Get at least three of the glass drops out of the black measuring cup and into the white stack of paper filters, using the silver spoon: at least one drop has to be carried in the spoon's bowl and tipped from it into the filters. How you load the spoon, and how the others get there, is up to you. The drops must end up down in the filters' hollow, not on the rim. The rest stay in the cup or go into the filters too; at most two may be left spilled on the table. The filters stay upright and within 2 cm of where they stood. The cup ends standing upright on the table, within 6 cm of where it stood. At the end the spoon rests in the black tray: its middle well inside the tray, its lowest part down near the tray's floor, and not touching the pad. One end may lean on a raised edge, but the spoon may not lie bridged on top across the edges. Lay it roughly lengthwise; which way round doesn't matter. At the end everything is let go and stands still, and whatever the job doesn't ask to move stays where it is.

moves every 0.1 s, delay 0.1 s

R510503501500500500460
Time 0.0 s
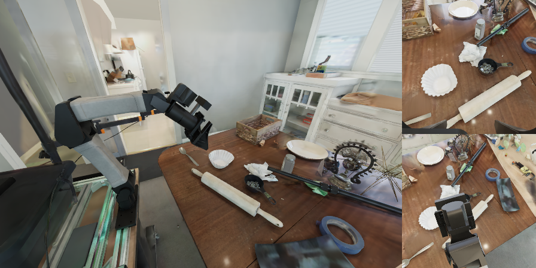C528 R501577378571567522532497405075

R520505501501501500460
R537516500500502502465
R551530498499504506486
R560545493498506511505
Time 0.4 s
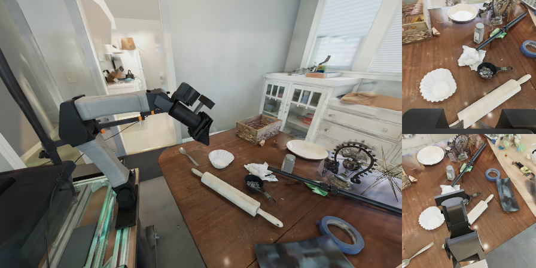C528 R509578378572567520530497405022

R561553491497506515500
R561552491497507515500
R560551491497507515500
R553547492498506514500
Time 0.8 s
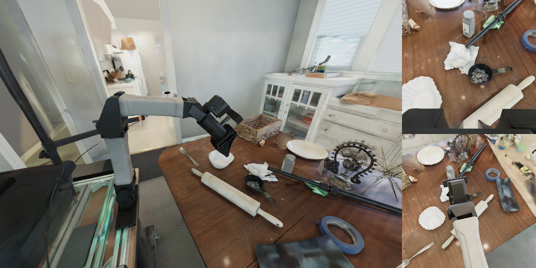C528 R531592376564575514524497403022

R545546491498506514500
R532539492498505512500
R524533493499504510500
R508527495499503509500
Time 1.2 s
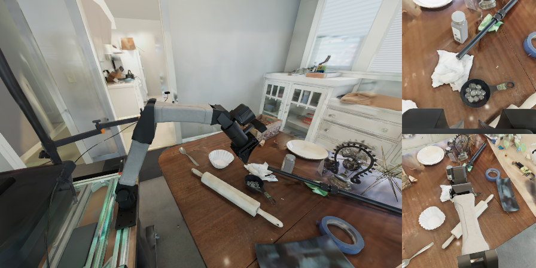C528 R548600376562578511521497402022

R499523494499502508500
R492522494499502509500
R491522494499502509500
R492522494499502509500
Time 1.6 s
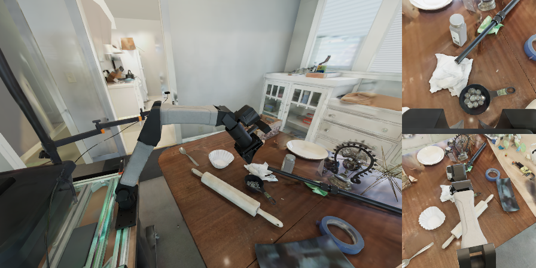C528 R550600376562578511521497402022

R492522494499502509500
R493520495499502508500
R494515496500502506500
R496507498500501503500
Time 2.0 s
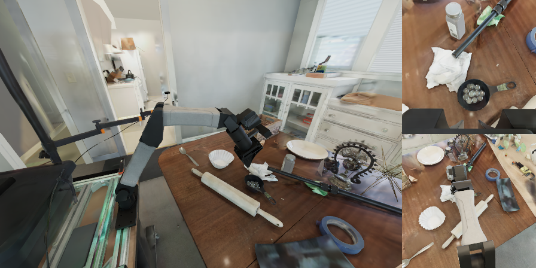C528 R548605374556582509519498402022

R499501500
hold
hold
R504507499500503502505
R507515498499506505505
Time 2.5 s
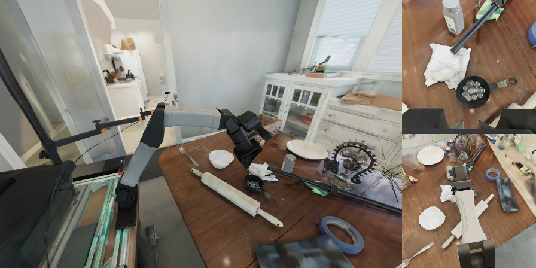C528 R548606374555583509518499402022

R519525498499509507505
R528533498499510508505
R533535499499508504505
R534534500500506501500
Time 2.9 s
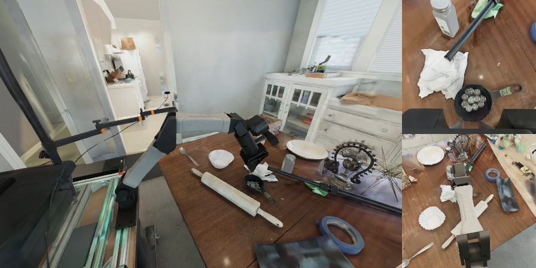C528 R558614375552585506511500401023

R518529498499504501500
R509524498499501501500
R501514497
R502509497
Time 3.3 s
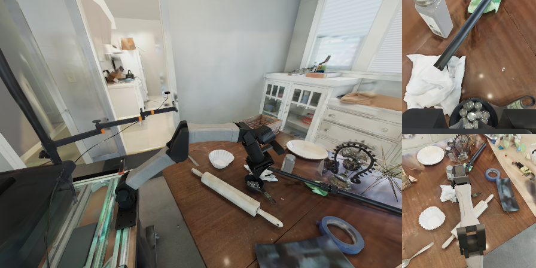C528 R561622375550587505509500400023

R504505498
R505504498
R505504498
R505504498
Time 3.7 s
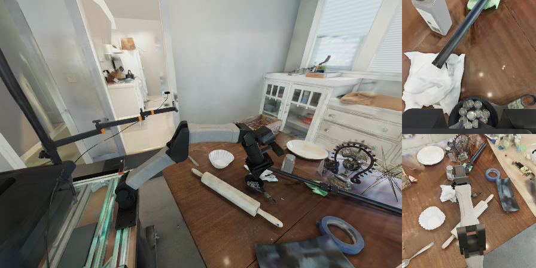C528 R561623375550587504509500400023

R504504498
R503502499
R503500499
hold
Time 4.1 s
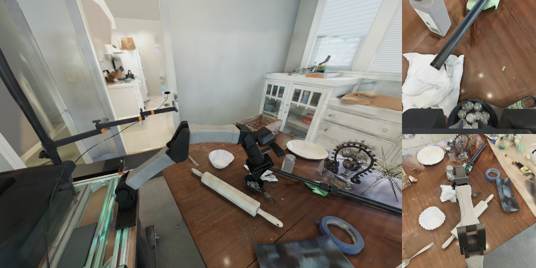C528 R562624375550586504508500400023

hold
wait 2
R499506500499500501505
R498512500499500502505
R497519500499500504505
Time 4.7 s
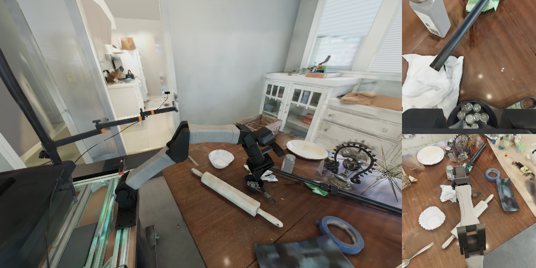C528 R563624375551586504508499400024

R496526501499500506505
R495528501499500506505
R495524501499500505500
R496512501500500503500
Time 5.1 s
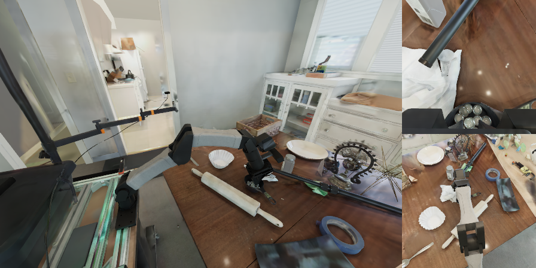C528 R562632374546589502508498400024

R497506501
R497505502
R497505502
R498503501
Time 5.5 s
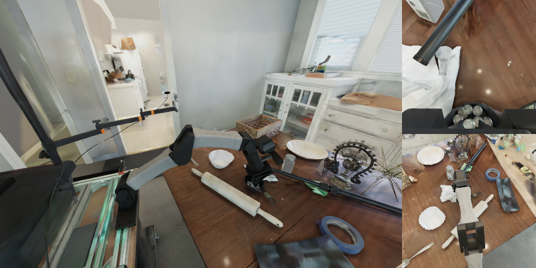C528 R561633374546589502508498400024

R498502502
R498502502
R498502502
R498502502
R499501502
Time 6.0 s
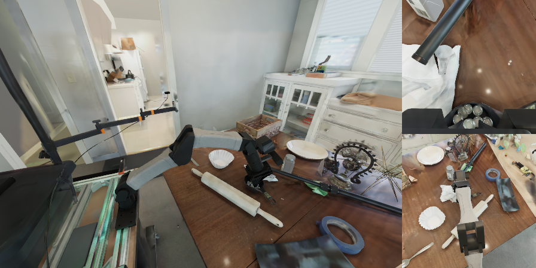C528 R561634374545589502508498400024

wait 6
R499500501500500501495
R499500501500500501495
R500499501500500500495
R499499500500500501495
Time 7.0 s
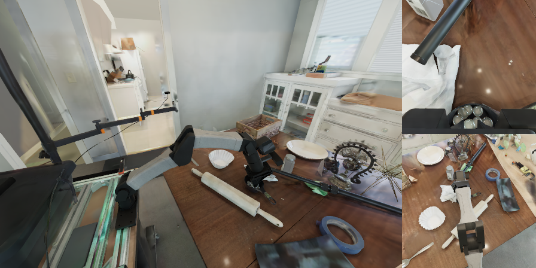C528 R561634374545589502508498400020

R498499500500500501495
R498498500500500501495
R498499500500500501495
R498499500500500500495
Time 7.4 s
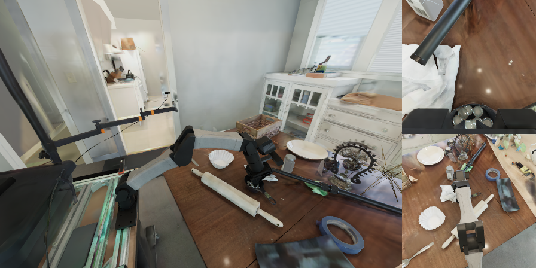C528 R561634374545589502508498400016

R499499500500500500495
R499499500500500500508
hold
hold
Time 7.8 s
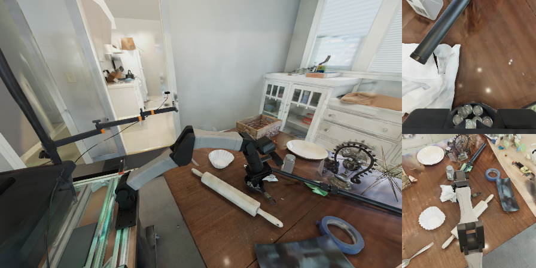C528 R561634374545589502508498400016

hold
R501493500501500498500
R502486500501500497500
R501474501501498495500
R501461502501497494500
R495446508501491493500
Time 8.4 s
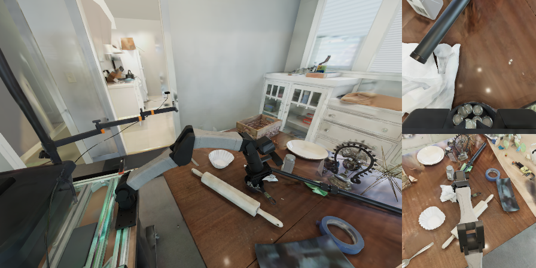C528 R560634374544590502508498400016

R492433515501485491500
R478427529500474491500
R466430541499465492500
R449445555498456495500
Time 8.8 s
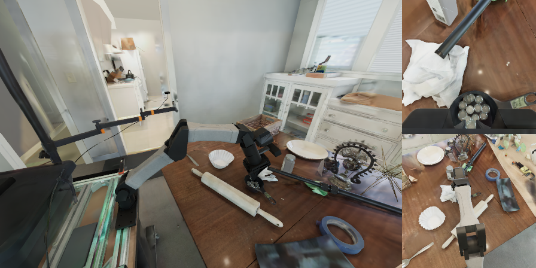C528 R555620378546588509524497403016

R441460562497450497500
R435474561497448499500
R436479558498448499500
R435481554499449498500
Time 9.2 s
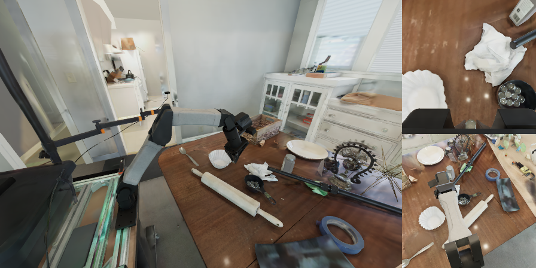C528 R533614398534590527568496426016

R435480552501449497500
R435480552502449496500
R437481552504449496500
R437484552505449495500
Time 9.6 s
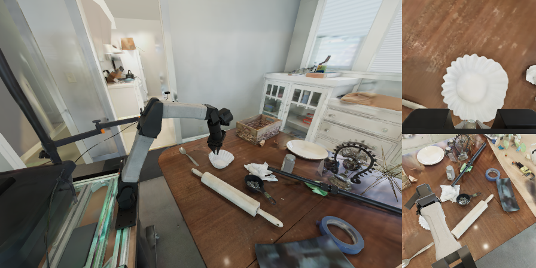C528 R511612414516591539595498468016

R437487551506449496500
R436490551508449495500
R437491553510449495500
R438495555512450494500
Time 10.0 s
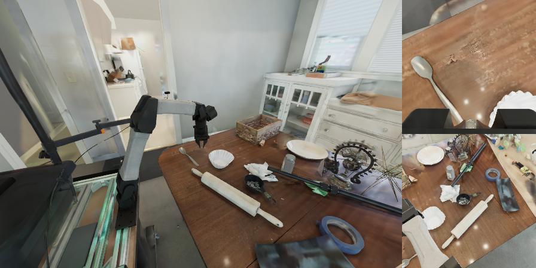C528 R490614430493589545598498518016

R440496558514451493500
R446505553514457494500
R452513549513462495500
R468520532508475498500
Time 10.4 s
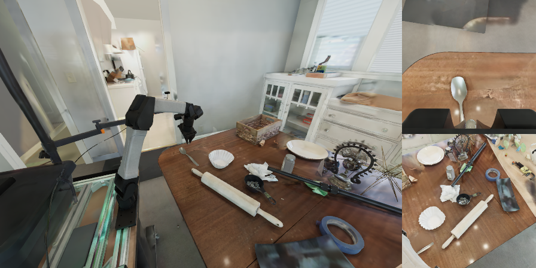C528 R470616444474585545580493559016

R481525518504485499500
R493521509502493500500
R500513506502496499500
R504504509504497498500
